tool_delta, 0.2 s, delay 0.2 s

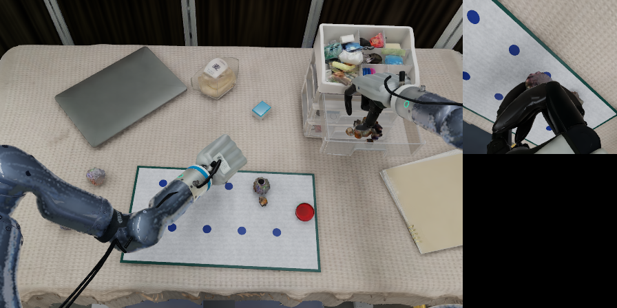R 273 689 471, -40 89 -22, -26 12 96, 36, tips -17 95 116, -31 128 135, -30 80 81, -46 82 72, -61 84 62. L -13 803 399, 2 100 -3, 78 0 63, 37, tips 22 96 114, 42 131 132, 35 83 74, 52 79 71, 66 78 58. Camera 871, 1 87 49, 100 -1 0

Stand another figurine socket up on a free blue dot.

R500500500500500500506t500501499i500500500r500500500 L489512544500500504463t500499501i500500500
